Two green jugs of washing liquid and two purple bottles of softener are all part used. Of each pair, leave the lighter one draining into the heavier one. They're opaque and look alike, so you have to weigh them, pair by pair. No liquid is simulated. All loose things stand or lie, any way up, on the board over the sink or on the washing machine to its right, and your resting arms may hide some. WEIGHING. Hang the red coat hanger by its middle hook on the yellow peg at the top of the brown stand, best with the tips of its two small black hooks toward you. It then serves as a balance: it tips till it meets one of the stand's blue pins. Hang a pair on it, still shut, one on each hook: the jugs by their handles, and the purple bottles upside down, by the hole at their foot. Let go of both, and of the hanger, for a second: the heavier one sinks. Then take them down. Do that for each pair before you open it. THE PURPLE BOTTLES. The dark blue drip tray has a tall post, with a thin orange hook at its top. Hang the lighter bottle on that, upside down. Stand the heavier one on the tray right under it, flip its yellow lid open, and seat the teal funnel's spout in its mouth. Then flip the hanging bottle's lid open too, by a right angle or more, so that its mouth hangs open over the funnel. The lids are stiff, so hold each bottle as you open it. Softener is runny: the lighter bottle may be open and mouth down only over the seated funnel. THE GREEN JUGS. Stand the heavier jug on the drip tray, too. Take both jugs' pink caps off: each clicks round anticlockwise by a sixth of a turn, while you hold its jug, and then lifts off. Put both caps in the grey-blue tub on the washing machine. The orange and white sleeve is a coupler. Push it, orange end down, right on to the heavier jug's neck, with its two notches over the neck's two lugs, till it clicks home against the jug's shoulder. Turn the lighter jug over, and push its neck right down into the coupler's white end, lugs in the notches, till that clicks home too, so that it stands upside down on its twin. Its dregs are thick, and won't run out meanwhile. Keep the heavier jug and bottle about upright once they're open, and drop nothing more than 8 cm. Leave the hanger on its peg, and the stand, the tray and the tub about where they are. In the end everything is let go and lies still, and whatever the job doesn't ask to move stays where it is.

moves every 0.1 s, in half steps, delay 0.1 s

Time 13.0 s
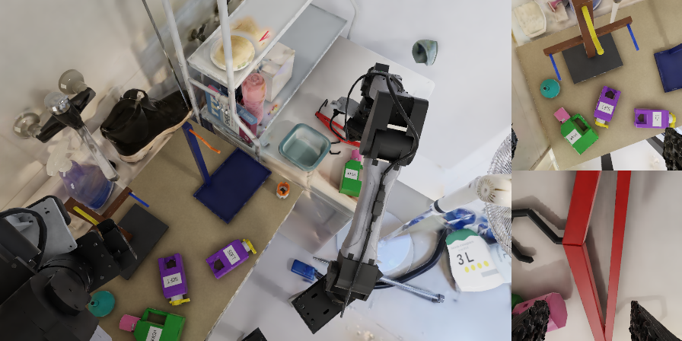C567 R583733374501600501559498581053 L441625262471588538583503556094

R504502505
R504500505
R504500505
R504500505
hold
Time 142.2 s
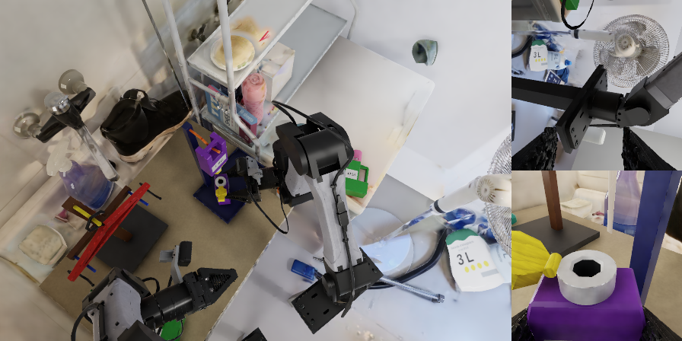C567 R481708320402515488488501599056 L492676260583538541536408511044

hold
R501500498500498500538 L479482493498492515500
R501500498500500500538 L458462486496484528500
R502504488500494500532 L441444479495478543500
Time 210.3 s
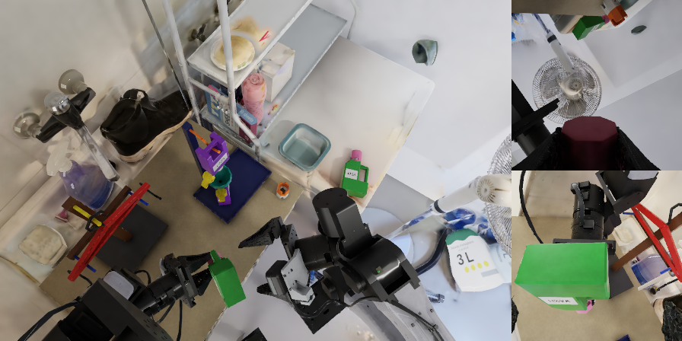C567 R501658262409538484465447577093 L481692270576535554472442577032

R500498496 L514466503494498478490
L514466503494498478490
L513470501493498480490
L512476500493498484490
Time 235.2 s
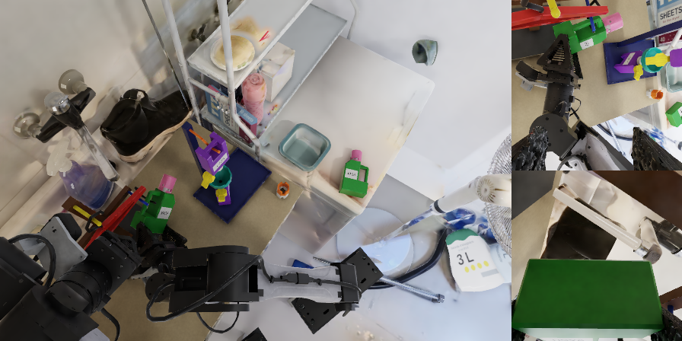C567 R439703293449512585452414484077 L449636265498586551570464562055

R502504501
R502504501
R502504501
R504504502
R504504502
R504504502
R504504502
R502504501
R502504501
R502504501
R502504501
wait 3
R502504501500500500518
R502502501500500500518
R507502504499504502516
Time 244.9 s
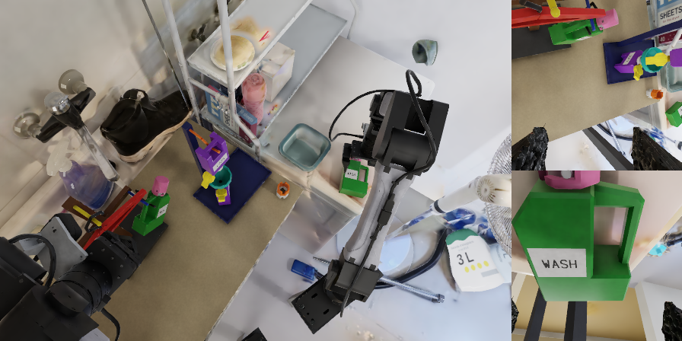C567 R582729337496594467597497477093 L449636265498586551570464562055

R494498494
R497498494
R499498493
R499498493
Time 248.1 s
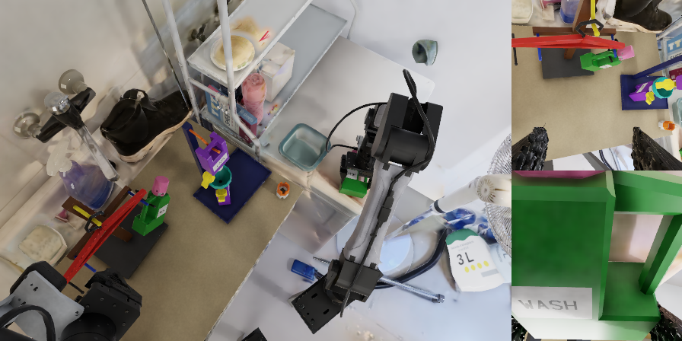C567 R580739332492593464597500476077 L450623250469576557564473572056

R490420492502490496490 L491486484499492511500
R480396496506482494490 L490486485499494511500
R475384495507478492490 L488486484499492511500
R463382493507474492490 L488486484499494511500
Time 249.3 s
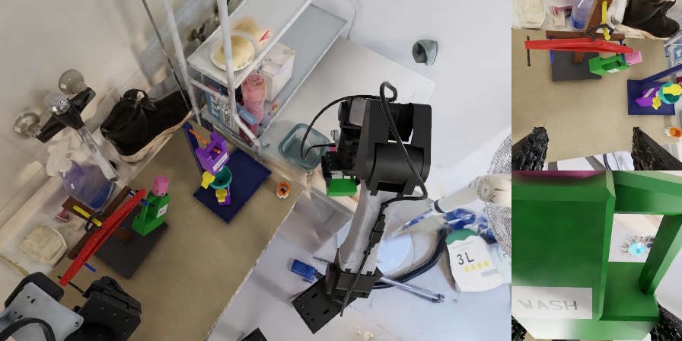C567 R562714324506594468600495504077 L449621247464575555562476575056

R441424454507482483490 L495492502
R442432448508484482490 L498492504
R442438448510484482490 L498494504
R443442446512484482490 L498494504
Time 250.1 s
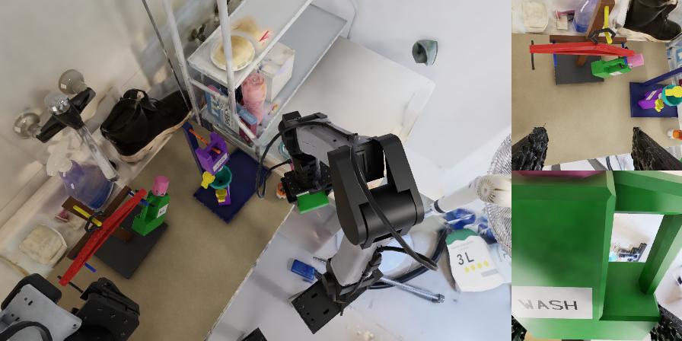C567 R537702307523595480593485533077 L449620247462575555562477575056

R466476467517490494490
R461484463520488497490
R447488450522482498490
R455486470522486501490
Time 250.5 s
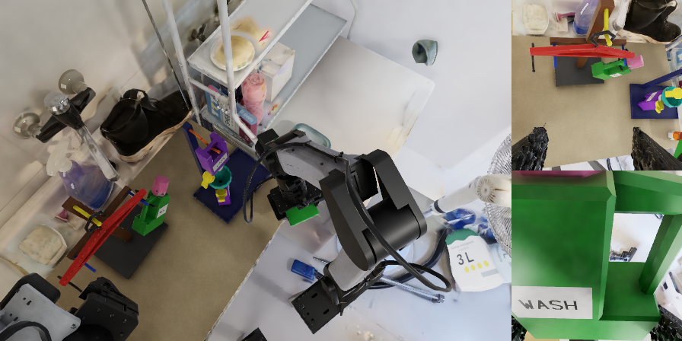C567 R531702300526595484589482541077 L449620247461574555562477575056

R450494484524490506490
R443502482525490512490
R429508472525484516490
R438504480524488515490
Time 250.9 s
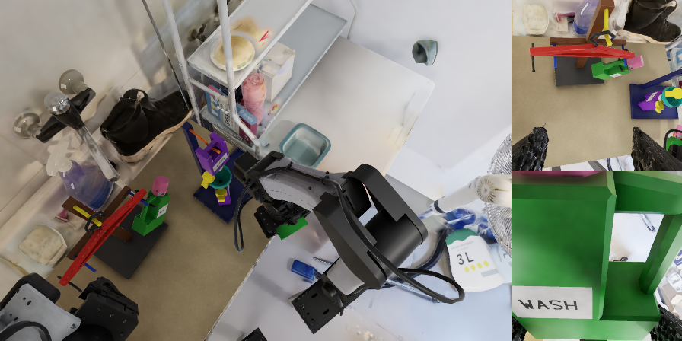C567 R523704291528596493583480553077 L449620247461574555562477575056

R432506483522488519490
R426510477519486520490
R415514467518480521490
R435510478514486519490
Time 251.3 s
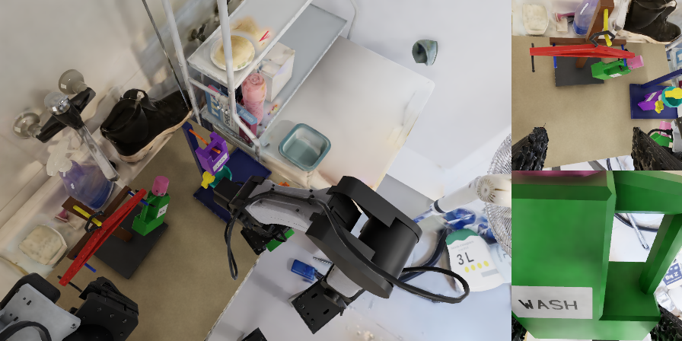C567 R514707286523597502576481562077 L449620247461574555562477575056

R434514479513488518490
R428518477512484516490
R421522470513478514490
R408516472516476516490
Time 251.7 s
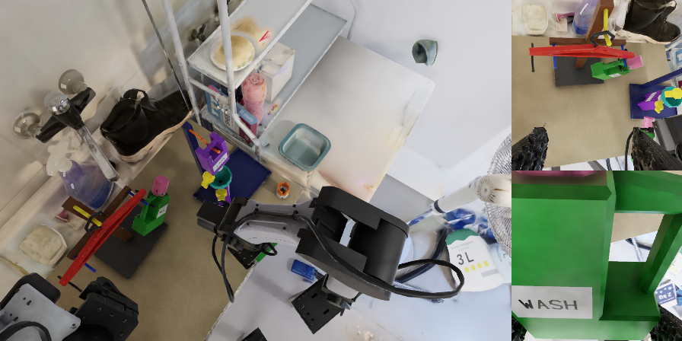C567 R506711280520598507568482571077 L449620247461574555562477575056

R397506480521476521490
R391496490524478522490
R382486494528478524490
R383478497531480526490
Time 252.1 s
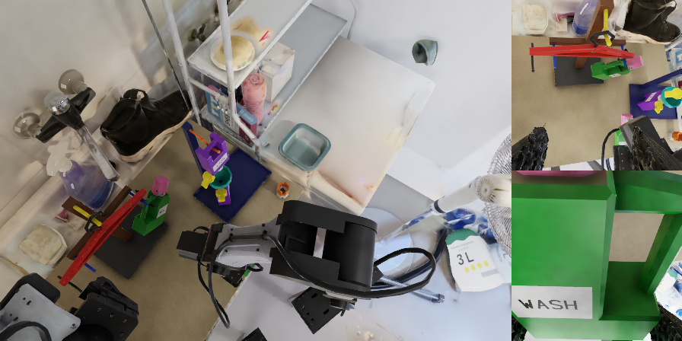C567 R495714274515598513556481581077 L449620247461574555562477575056

R387474497532482525490
R387466495533484527490
R387460495534484530490
R385456494533484532490
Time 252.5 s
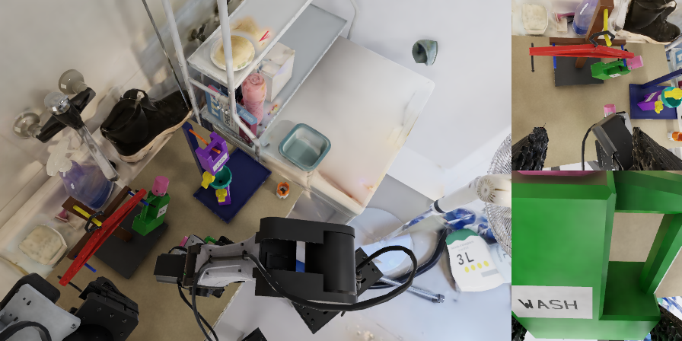C567 R482712270506597524546475585077 L449620247461574555562477575056

R385450489531484535490
R382446485532486538490
R383442481530486541490
R380440477529486543490
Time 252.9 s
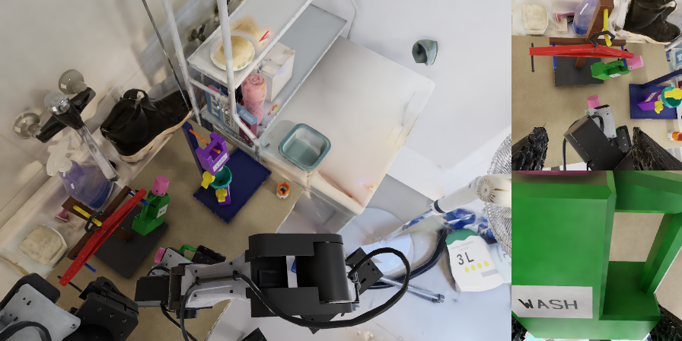C567 R471709265494594534539471588077 L449620247461574555562477575056

R379438475525488546490
R379436472524488548490
R377434466523486549490
R374432463522486551490
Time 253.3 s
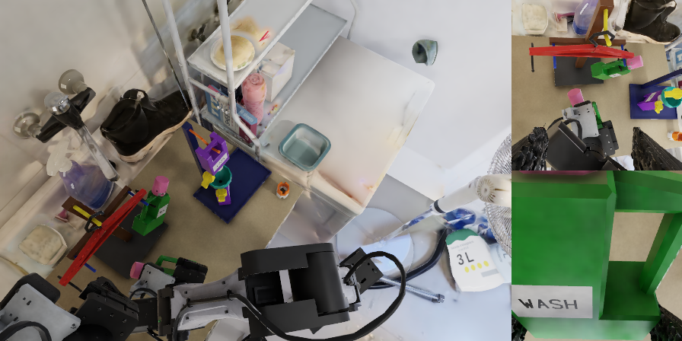C567 R461705260482590539535469588077 L449620247461574555562477575056

R381432464519488552490
R379432463518488554490
R382432462516488554490
R385432464514490553490
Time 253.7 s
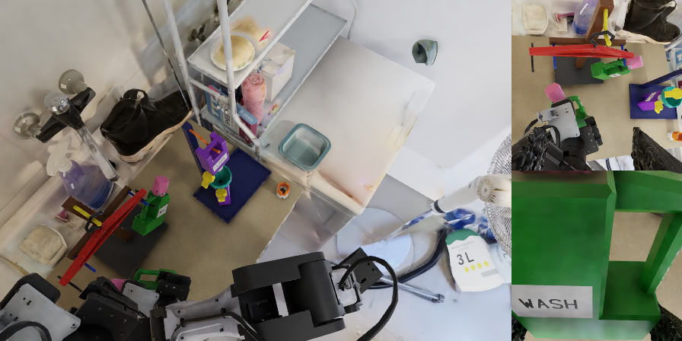C567 R449703253466584542530468590077 L449620247461574555562477575056

R399434472511494550490
R406432476510496549490
R412432477509498546490
R415434476509498546490
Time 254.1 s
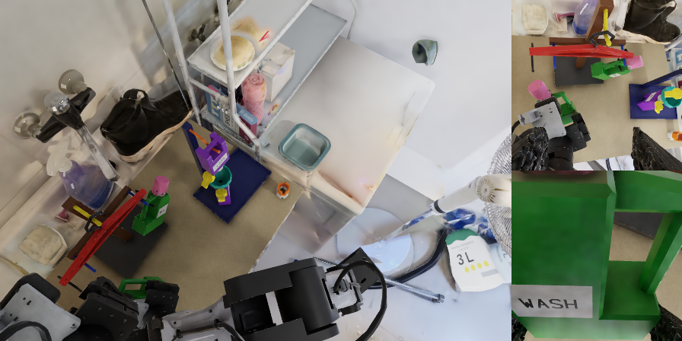C567 R444703250458581542528468590077 L449620247461574555562477575056

R418434475508498543490
R421432477506500542490
R425430479505500541490
R427430480505500541490
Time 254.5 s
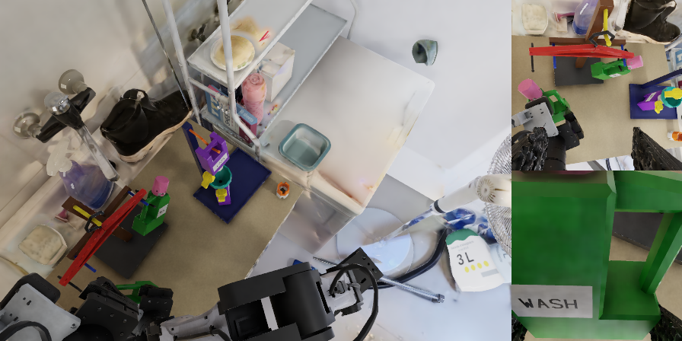C567 R439702248452577542526467591077 L449620247461574555562477575056

R428430481505500541490
R431432480505502541490
R436434483504504539490
R440432485502504538490
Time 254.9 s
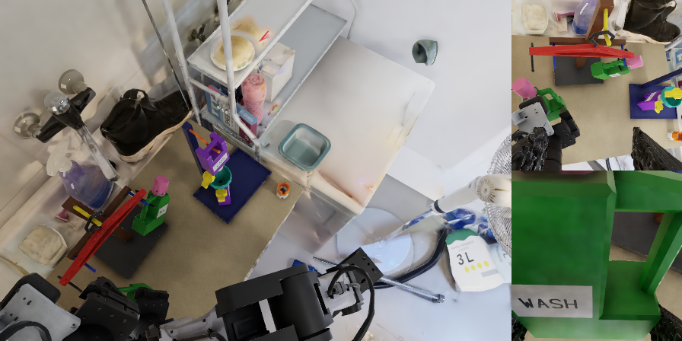C567 R437702246449575541525467591077 L449620247461574555562477575056

R442432489501504535490
R444432490501506535490
R446432491501506535490
R444432490501506535490
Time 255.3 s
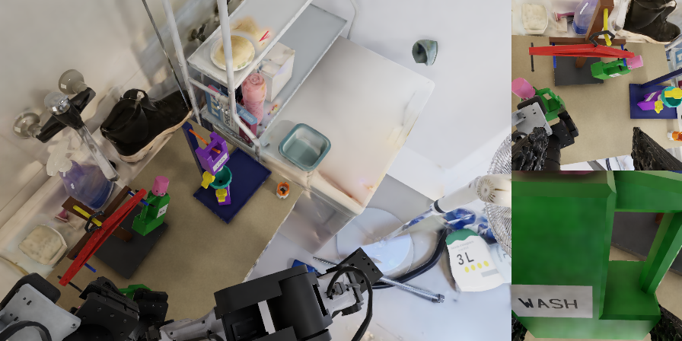C567 R436701246448574542526467591077 L449620247461574555562477575056

R450438491500504532490
R463450493500504525490
R476466498499502518490
R485476498498502512490
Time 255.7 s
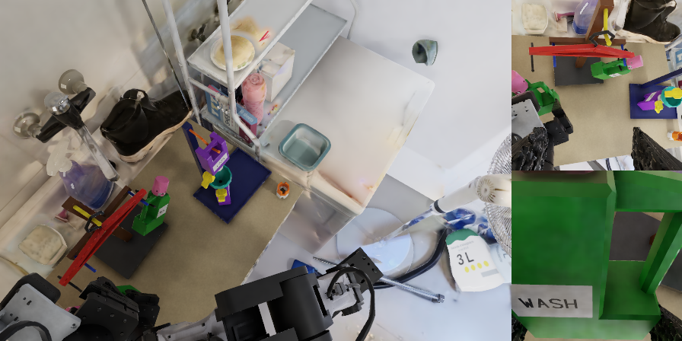C567 R431696245441568544530468590077 L449620247461574555562477575056

R490482497498500508490
R495486497
R498490499
R499490497
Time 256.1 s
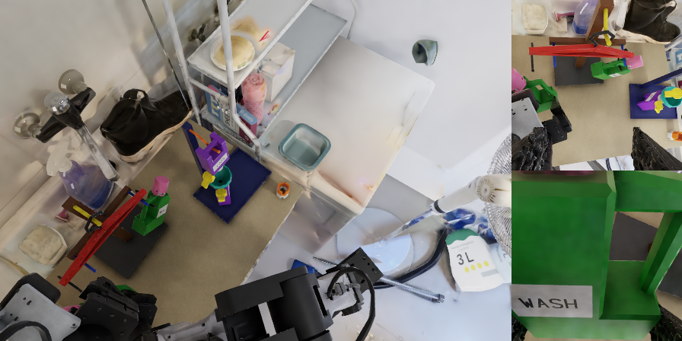C567 R430695245439566544532469590077 L449620247461574555562477575056

R499492497
R501492498
R501492498
R501494498
hold
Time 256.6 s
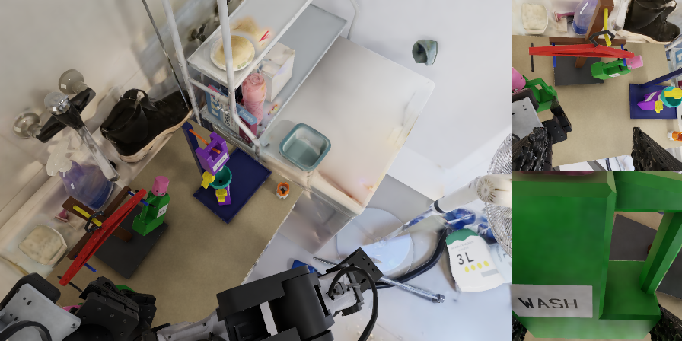C567 R430694245438566544532470590077 L449620247461574555562477575056

R503504499
R503506499
R503506499
R503506499
R503506499
R503506499
R495506502500500496490
R487508502500500491490
R474504502499500493490
R466508504499500493490
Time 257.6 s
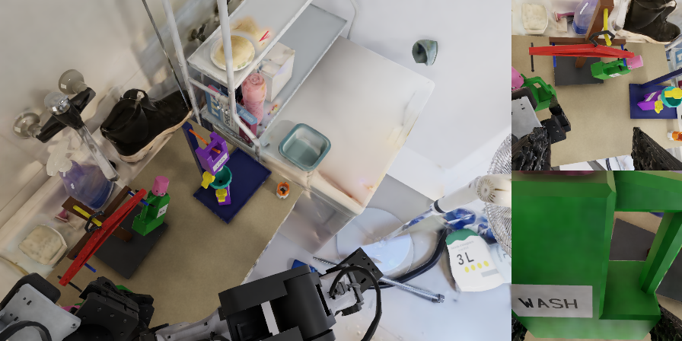C567 R427690244437565543533472590077 L449620247461574555562477575056

R476528514501500489490
R489552528504502484490
R501562530503502481490
R505558523503502481490
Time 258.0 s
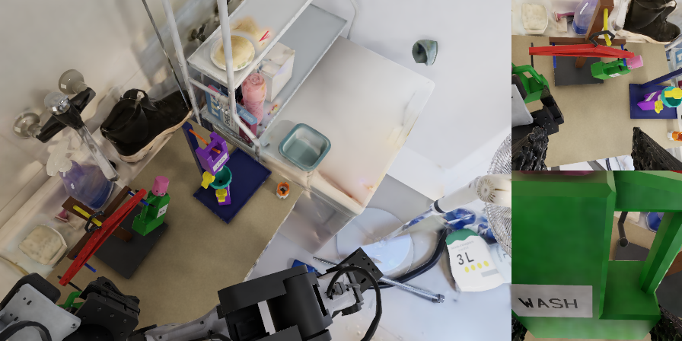C567 R423688245436563543534473590077 L449620247461574555562477575056

R505548512502498485490
R502544505501498487490
R494548511501498487490
R484552516502498488490
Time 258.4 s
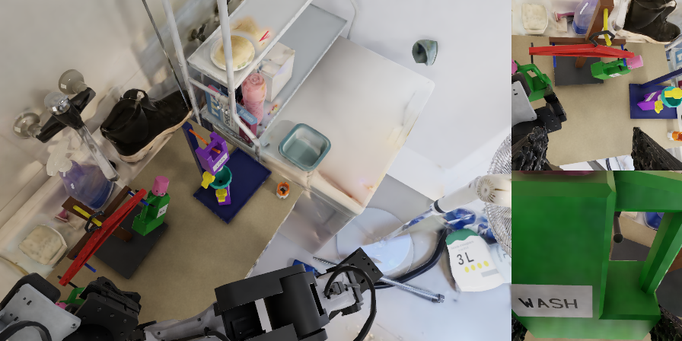C567 R423689246437564543533472590077 L449620247461574555562477575056

R477552521501500489490
R471546523500500491490
R468538521
R468534517500500496490
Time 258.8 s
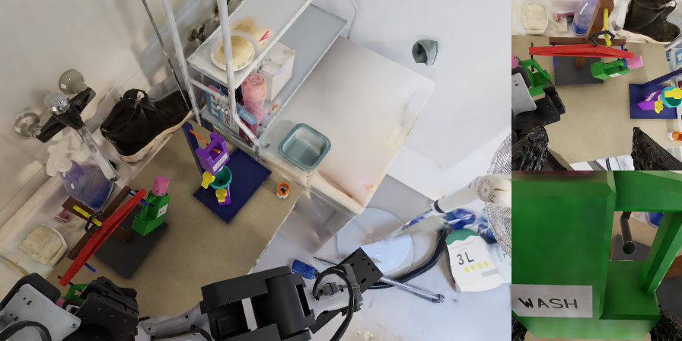C567 R419693249439566543532471590077 L449620247461574555562477575056

R474534513
R485538506
R496542503
R500542500
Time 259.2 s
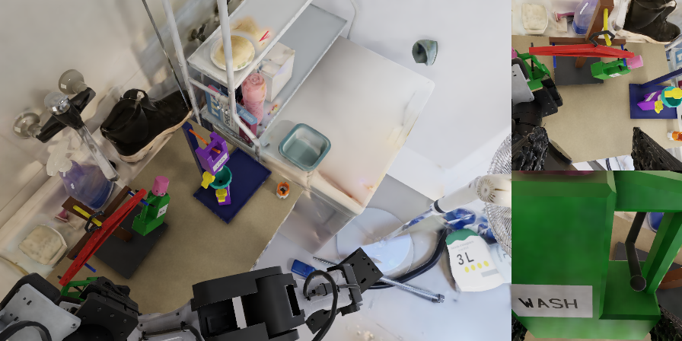C567 R416695249439566544532470590077 L449620247461574555562477575056

R501544498
R502546496
R503542499
R504538502
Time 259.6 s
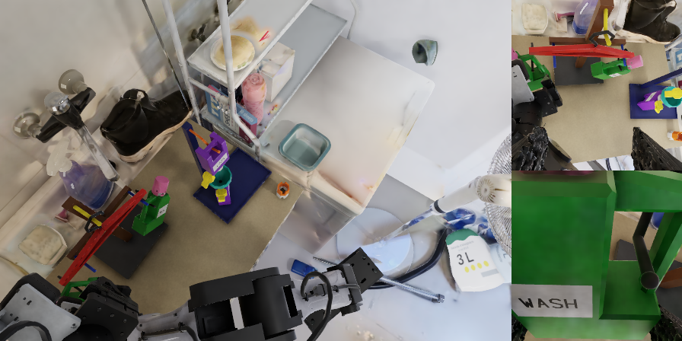C567 R416697249439566544532470590077 L449620247461574555562477575056

R504536502
R505536503
R505536503
R505536503
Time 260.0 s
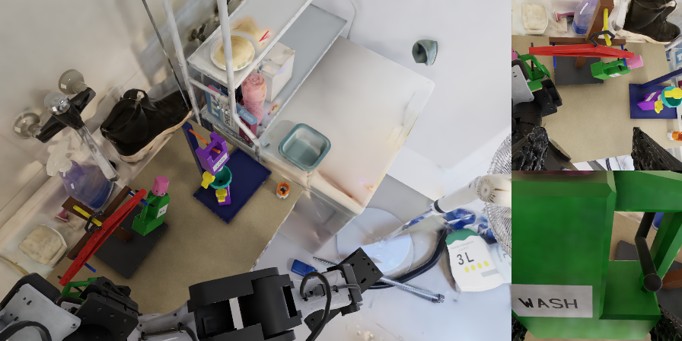C567 R415697249439566544532470590077 L449620247461574555562477575056

R508534502
R508526502
R504514500
R503506499
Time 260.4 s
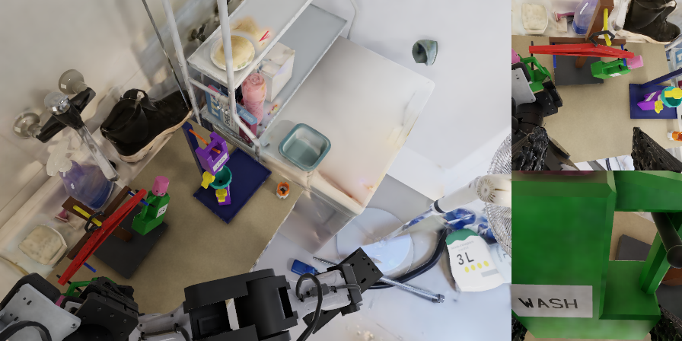C567 R416701250440566544532469590077 L449620247461574555562477575056

R501504498
R501504498
R501504498
R501504498
R501504498
R501504498
R501504498
R501504498
R501504498
R501504498
hold
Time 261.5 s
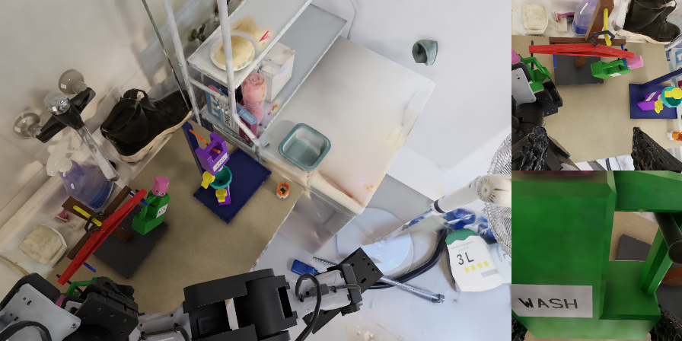C567 R416701250440566544532470590077 L449620247461574555562477575056

hold
hold
hold
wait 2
R501502498501500498518
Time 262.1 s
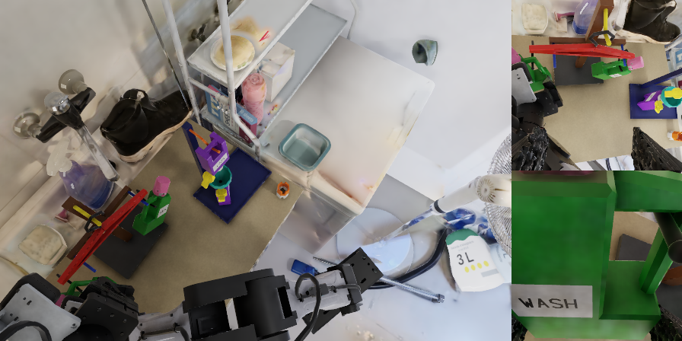C567 R416701250440566544533470590077 L449620247461574555562477575056

R503500499501500498518
R504502500501502498516
R505500503
R518480492
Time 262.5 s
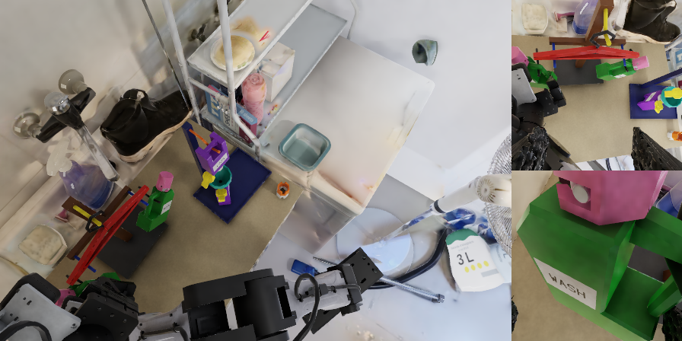C567 R416702250440567543532470590093 L449620247461574555562477575056

R533464482
R546450471
R554430464
R539424478
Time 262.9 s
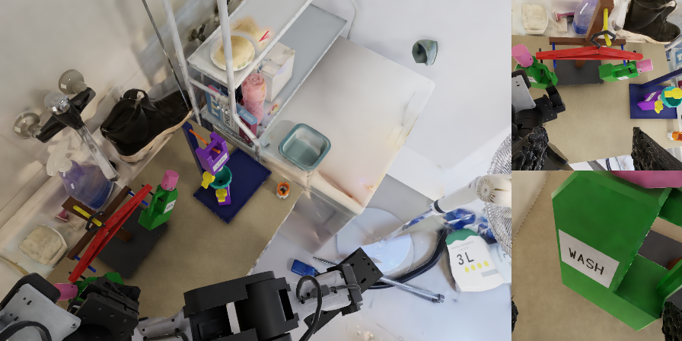C567 R420703246441569542530470591093 L449620247461574555562477575056

R524432497503504506500
R520454518505508503500
R521470523507508499500
R519468524507508499500
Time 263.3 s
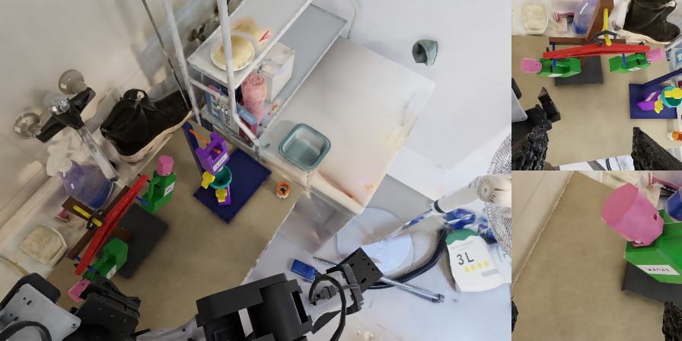C567 R421697241439568540529472592093 L449620247461574555562477575056

R517468523506508501500
R514468519506506501500
R507472516505506503500
R503484511
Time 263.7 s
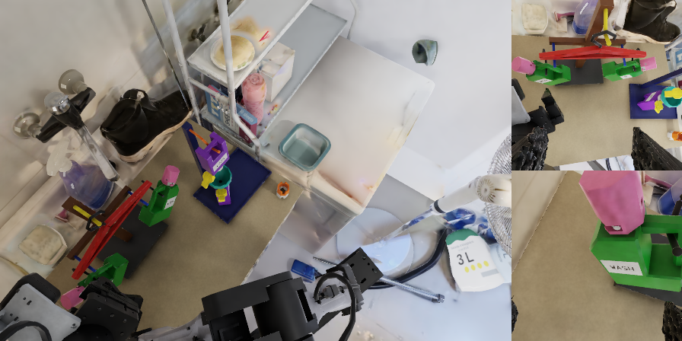C567 R423694243439568542530471591093 L449620247461574555562477575056

R502498508
R502504505
R499504502
hold
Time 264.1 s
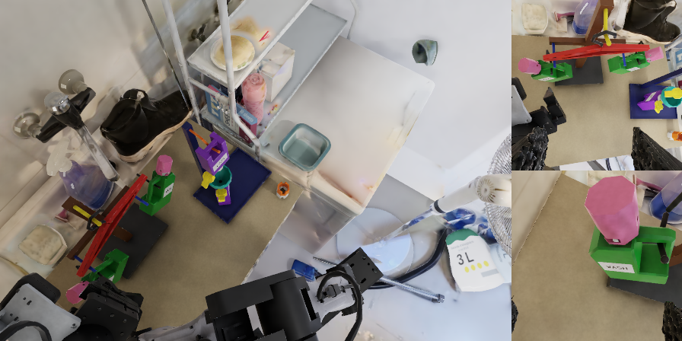C567 R424693244440567544532469590093 L449620247461574555562477575056

hold
hold
hold
hold
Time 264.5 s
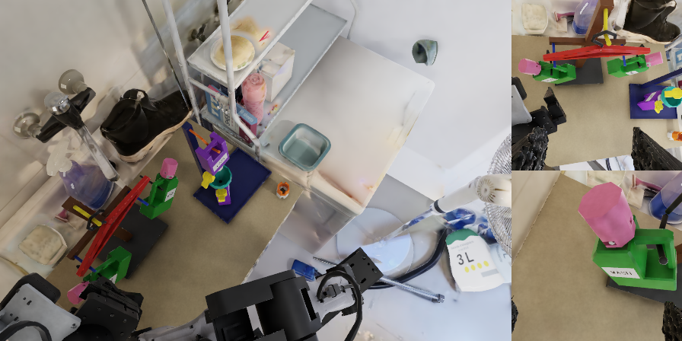C567 R424693244440567544532469590093 L449620247461574555562477575056

hold
hold
hold
hold
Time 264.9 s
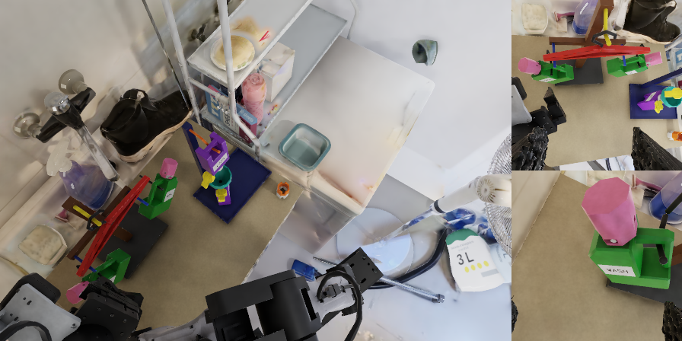C567 R424693244440567544532469590093 L449620247461574555562477575056

hold
hold
hold
hold
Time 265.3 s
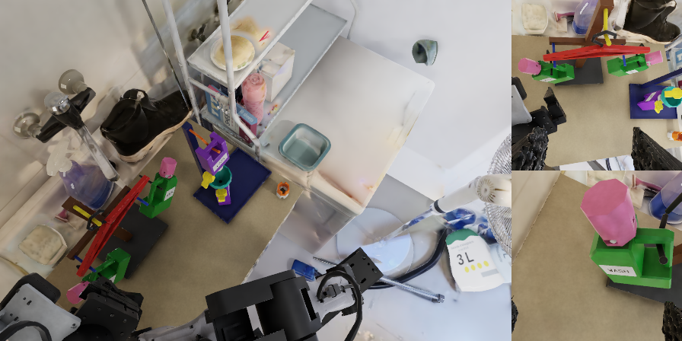C567 R424693244440567544532469590093 L449620247461574555562477575056

hold
R520506522492500493500 L496506516495510502500
R540510543484500487500 L489514533489520503500
R557514559477500480500 L482520545485526506500
R557500559476500485500 L476522548484528509500
R555494549477500487500 L470524550481528510500
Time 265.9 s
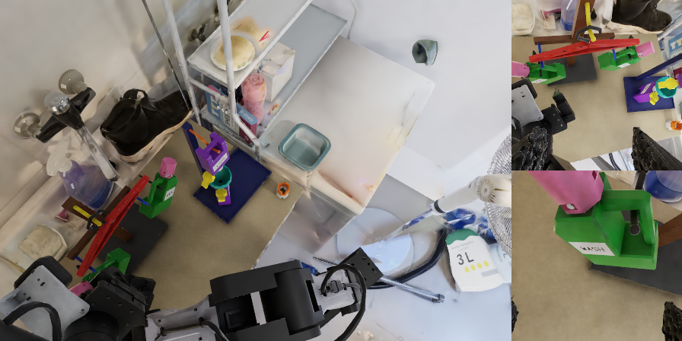C567 R430697253447573543533471590093 L450621252468576557570479568056

R559502542481500485500 L475522550483528511500
R546506525484498487500 L476516535487520511500
R550512525485498485500 L478510536488520514500
R557514529485500485500 L480510539488522514500
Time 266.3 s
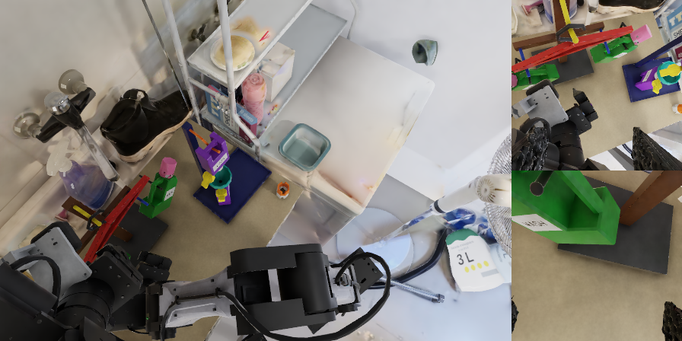C567 R437698263454579540537477590093 L449626260476580555580484558056

R567516539485502482500 L480516553484528512500
R553508529487500486500 L479510543489522512500
R553508525487500486500 L479506543490522515500
R561512522485500485500 L480502544491524516500
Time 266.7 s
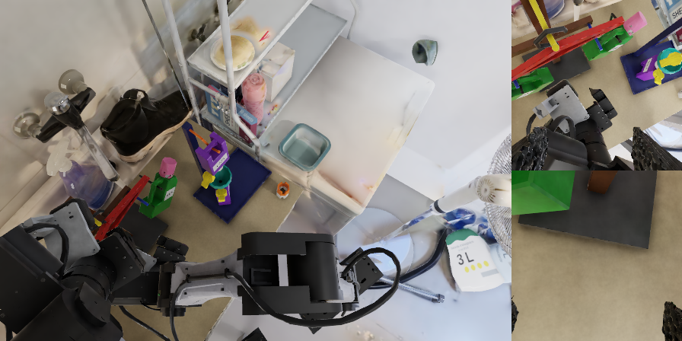C567 R447702272462585538541479589093 L448631267483584552587488547056

R573516529485502482500 L482508554490528515500
R561510522487502486500 L479506543491522513500
R561508518485500485500 L480510544491522513500
R566508516484500487500 L481508547491524513500
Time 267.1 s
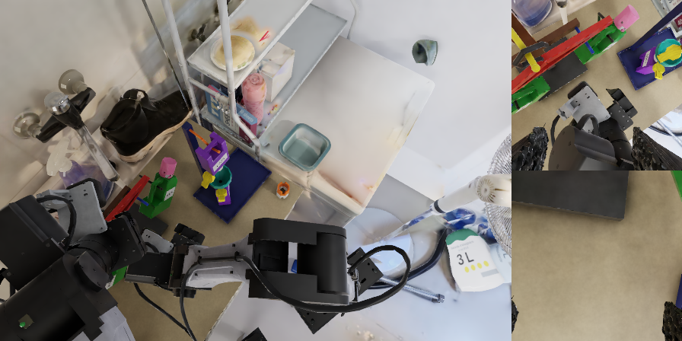C567 R456705278471589536545480587093 L448634274488586549593492536056

R581510519482502483500 L483512555488530514500
R566508516484502487500 L482512545489524512500
R568502510483502489500 L483514543489524512500
R574500507482502488500 L483516543489524512500
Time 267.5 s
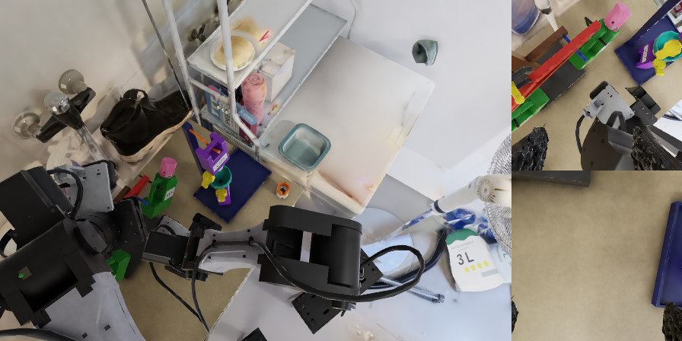C567 R466707284478592533550482585093 L448637281493589546597496523056

R587498512482504488500 L485520551489528512500
R570496506483502489500 L487518541490524510500
R566482504486500497500 L486520542490524510500
R566468504487500502500 L486518550490526510500
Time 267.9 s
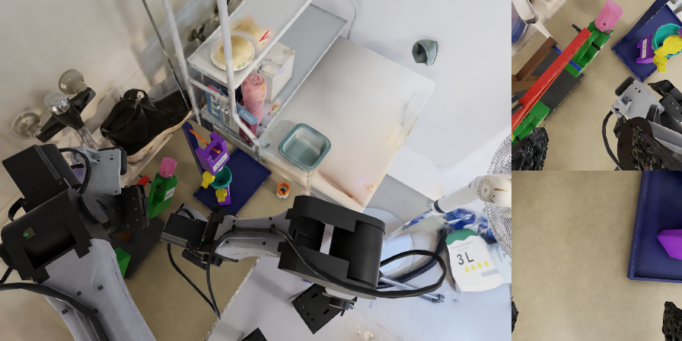C567 R477706289483594529555484582093 L448641288497591542599498511056

R576456512487504507500 L489524558487530511500
R553464504488500505500 L490522543488522509500
R537456495492494510500 L491526536488522509500
R529446489497490514500 L490524538488524509500
